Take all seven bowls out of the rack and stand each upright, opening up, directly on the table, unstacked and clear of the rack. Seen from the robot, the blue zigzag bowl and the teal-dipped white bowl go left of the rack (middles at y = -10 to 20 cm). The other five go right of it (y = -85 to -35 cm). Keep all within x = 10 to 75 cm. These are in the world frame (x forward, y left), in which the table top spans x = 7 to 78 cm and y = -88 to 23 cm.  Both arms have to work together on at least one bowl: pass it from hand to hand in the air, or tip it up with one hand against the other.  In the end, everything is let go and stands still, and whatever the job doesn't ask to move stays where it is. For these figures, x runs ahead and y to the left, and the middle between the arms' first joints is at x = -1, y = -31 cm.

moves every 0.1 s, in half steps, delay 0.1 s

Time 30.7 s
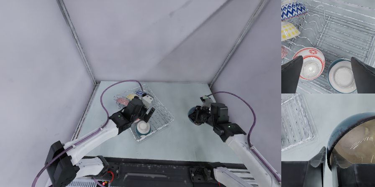C550 R580665339481563575597523505007 L500659347543550575575525439084

R661546432431564471493 L411578476513500571500
R653554439433564471493 L433572489506498552500
R646558443435562473493 L450566494502498536500
R618576454443556475493 L464544498501496524500
R598588463449550478493 L474528499501496516500
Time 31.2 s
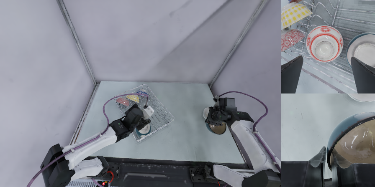C550 R607676332518589541592500460007 L491670344530557577563549439084

R565602469459540482493 L478516501501494512500
R543608470465530486493 L480518499498494510500
R529598469475522489493 L480520499496494510500
R520590467482516491493 L480520497496496510500
R519564469488512491493 L482520497496496510500
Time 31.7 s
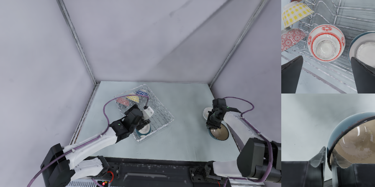C550 R612692330525594522586489450007 L490670344529556578563550440084

R517544473492508490493 L484518497496496508500
R517528475494508490493 L488512497496498506500
R517520473492506492493 L490508496
R515518469490506492493 L494506496
R513518467490506492493 L496504498
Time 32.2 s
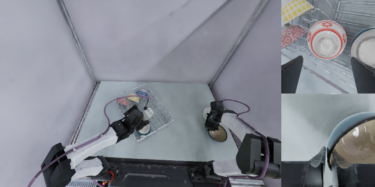C550 R612696331526594523585489449007 L489672344526558577562552440084

R512518465488506493493
R512518465488506493493
R511514467490504494493
R509508478492504496493
R503506484494502498493
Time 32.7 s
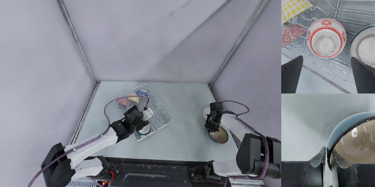C550 R614697328530593520584484448007 L489673344526559577561552440084

R499504488
R498504490
R496502492
R496502492
R496502492
R496502492
R496502494
R496502494
R496502496
R498502496
R498502496
R498502496
